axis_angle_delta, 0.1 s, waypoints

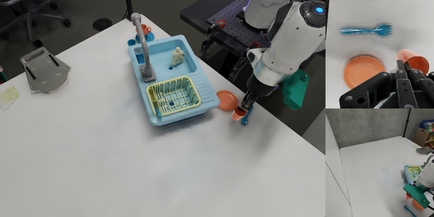R 408 211 102, 9 3 -100, 97 21 9, 5. Camera 818 228 657, -32 -33 -89, -73 68 1

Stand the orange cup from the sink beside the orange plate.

position: 0.9 0.0 -4.7; rotation: -0.12 -0.45 -0.88 3.9; gripper: 0.0
